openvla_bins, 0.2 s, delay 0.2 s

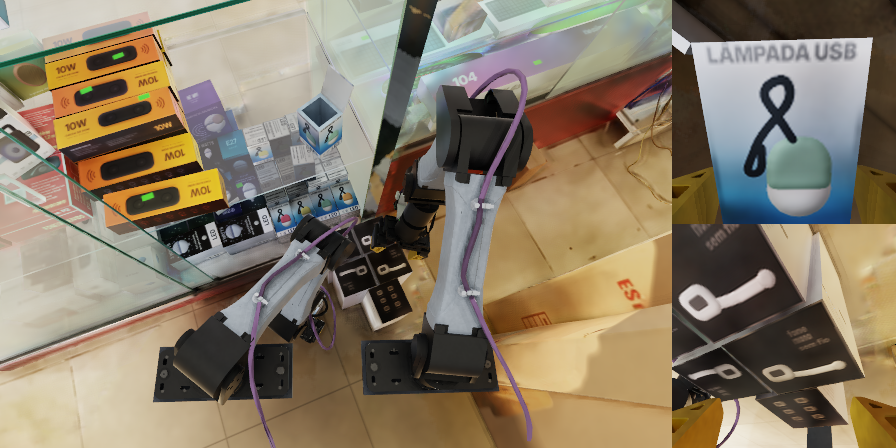R 139 64 883, -20 57 80, 97 21 9, 70. L -94 266 1043, 6 21 98, 86 49 -16, 73. Camera 1116, 1 -35 -94

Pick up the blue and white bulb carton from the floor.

128 128 128 128 128 128 196 128 128 128 128 127 129 175
